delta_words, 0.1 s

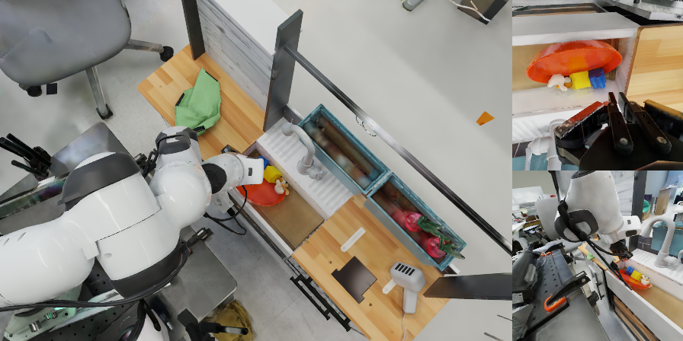R -30 1210 324, 22 91 36, -67 -13 73, 12. Camera 1368, 0 97 24, 100 0 0

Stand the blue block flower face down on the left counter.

R right 16 down 45 near 1 tipnear 1 ccw 2 tipleft 1 open 32
